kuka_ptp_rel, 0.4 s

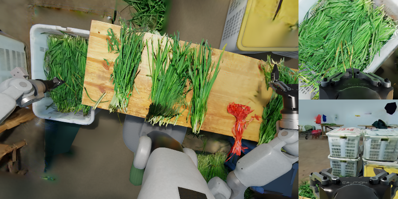R joints -68 78 55 106 6 -22 -40, 541 -318 206, 92 28 -26, 29 -96 2, 101. L joints 43 3 48 -80 -141 21 -13, 161 655 -45, 5 6 -100, 78 -62 0, 4. Camera 345 174 723, -18 -4 -98, 29 -96 -1

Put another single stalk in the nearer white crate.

L: PTP_REL {A1 1.68, A2 -8.03, A3 1.60, A4 9.86, A5 2.39, A6 -1.03, A7 3.79}
L: GRIP(0.8)
